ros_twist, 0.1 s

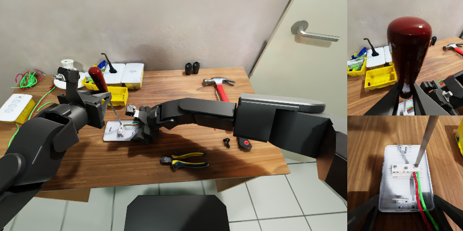R 471 160 16, 0 78 -63, 100 0 0, 79. L 485 208 196, 88 -29 -37, -31 -95 0, 18. Base. Camera 215 22 525, 53 0 -85, 0 -100 0

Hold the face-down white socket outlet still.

right_twist: {linear: {x: 0.000, y: 0.000, z: 0.000}, angular: {x: 0.00, y: 0.00, z: 0.00}}
right_gripper: {position: 0.075}
left_twist: {linear: {x: -0.002, y: 0.002, z: -0.012}, angular: {x: 0.02, y: 0.02, z: -0.76}}
left_gripper: {position: 0.000}
cmd_vel: {linear: {x: 0.000, y: 0.000}, angular: {z: 0.00}}
